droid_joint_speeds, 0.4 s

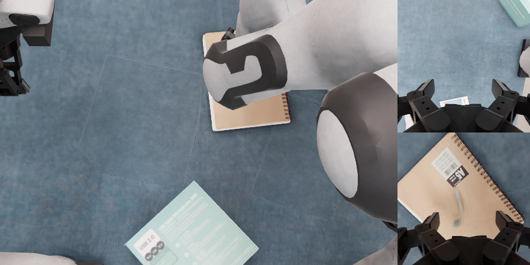R joints 14 13 4 -146 -2 159 7, 432 -104 55, 0 0 -100, -52 -85 0, 85. L joints 1 -41 0 -153 -1 112 44, 328 246 318, -1 -1 -100, -100 -2 1, 85. Camera 14 -13 1020, 29 1 -96, 3 -100 0

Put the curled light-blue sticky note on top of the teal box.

[-0.01, 0.07, 0.00, 0.01, 0.01, 0.06, -0.12, 0.00, 0.00, 0.00, 0.00, 0.00, 0.00, 0.00, 0.00, 0.00]
